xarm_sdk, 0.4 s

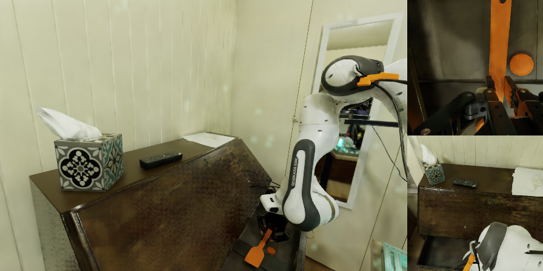R 402 -22 75, 25 4 -97, -96 -10 -25, 19. Camera 190 591 634, 69 -69 -22, -70 -72 6
arm.set_servo_cartesian([401.6, -22.3, 75.2, -165.4, 0.9, -83.7])
arm.set_gripper_position(179)

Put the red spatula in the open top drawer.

arm.set_servo_cartesian([395.9, -25.0, 56.1, -165.0, 0.0, -83.2])
arm.set_gripper_position(2)
